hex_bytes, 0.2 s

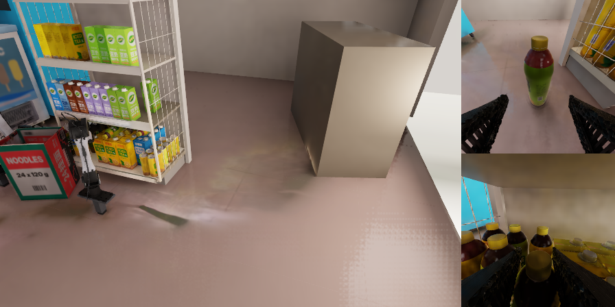R -926 834 1773, 19 -6 98, 98 -2 -19, 49. L -1378 1005 1827, 51 38 77, 83 0 -55, 94. Camera 1074, 0 53 85, 100 0 0

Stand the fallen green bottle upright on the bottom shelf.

8028057FF8008008007AB800800800800800800000
